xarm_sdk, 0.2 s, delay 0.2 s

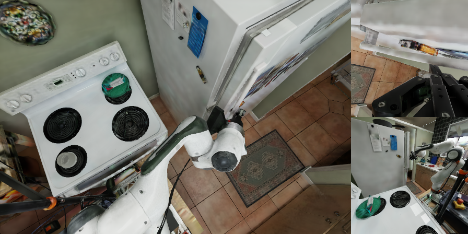R 109 -560 364, 30 -71 -64, 25 -59 77, 0. Camera 50 -181 1073, 28 -20 -94, -59 -81 0
arm.set_servo_cartesian([109.3, -560.3, 364.5, 129.8, 0.1, 22.9])
arm.set_gripper_position(0)

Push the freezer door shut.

arm.set_servo_cartesian([131.5, -559.6, 365.6, 130.2, 0.2, 22.0])
